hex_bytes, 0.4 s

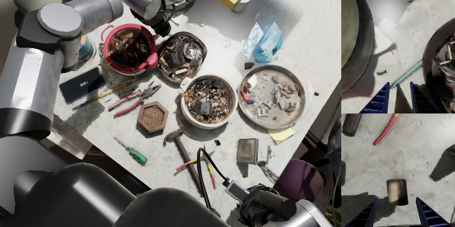R 235 836 -114, -14 98 10, 60 1 80, 55. L -19 842 492, 31 92 24, 41 10 -91, 31. Camera 889, 0 98 19, 100 0 0

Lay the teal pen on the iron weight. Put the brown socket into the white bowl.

7DD80A8DB7F68027E37597A58078B47FE7EB816B51
